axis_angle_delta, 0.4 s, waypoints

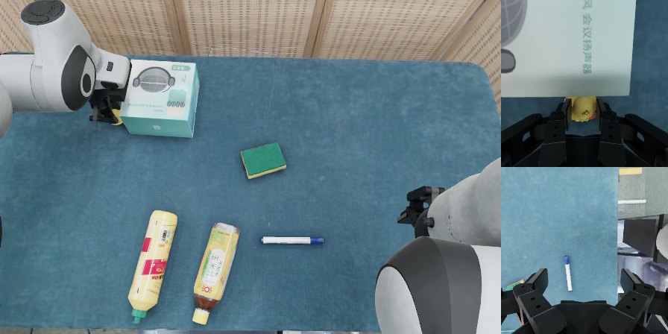R 329 -248 311, -3 -1 -100, -100 -1 3, 85. L 642 339 48, -1 -2 -100, -100 -2 1, 29. Camera 238 -17 853, 34 1 -94, 9 -100 2

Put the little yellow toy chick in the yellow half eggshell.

right position: 0.0 0.0 0.0
left position: 0.4 0.3 -0.7; rotation: 0.81 -0.40 0.42 1.1; gripper: 0.0
